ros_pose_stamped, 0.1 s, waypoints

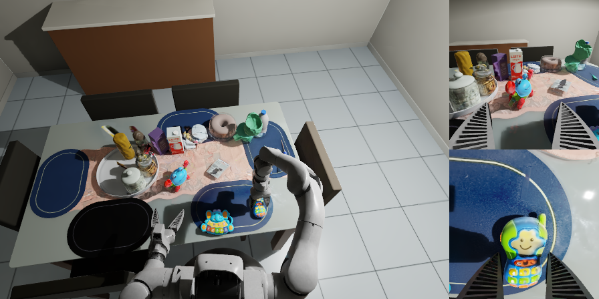R 450 -181 31, -20 -5 -98, 23 -97 0, 80. L 341 262 191, 93 0 -36, 0 -100 -1, 119. Camera -91 -25 1380, 56 3 -83, 4 -100 -1
right_pose: {position: {x: 0.4496, y: -0.1813, z: 0.0313}, orientation: {x: 0.988, y: 0.116, z: -0.103, w: 0.011}}
right_gripper: {position: 0.0796}
left_pose: {position: {x: 0.3415, y: 0.2617, z: 0.1912}, orientation: {x: -0.824, y: 0.005, z: -0.566, w: 0.005}}
left_gripper: {position: 0.1189}

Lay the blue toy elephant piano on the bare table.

right_pose: {position: {x: 0.4493, y: -0.1825, z: 0.0385}, orientation: {x: 0.988, y: 0.118, z: -0.104, w: 0.012}}
right_gripper: {position: 0.0818}
